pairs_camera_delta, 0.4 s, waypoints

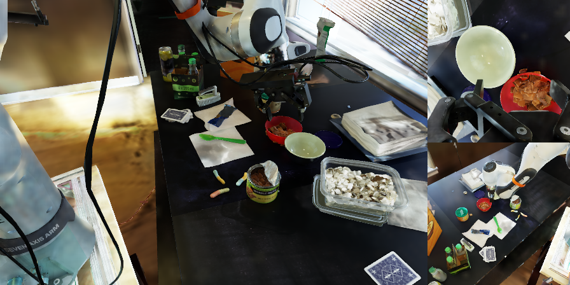R 206 -65 742, 30 82 48, -81 -4 58, 88. Camera 553, -3 -77 -64

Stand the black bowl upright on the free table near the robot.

position x=-12 y=+5 z=-11 rotation rx=+0.3 ry=-1.0 rz=-0.4 grip=+1
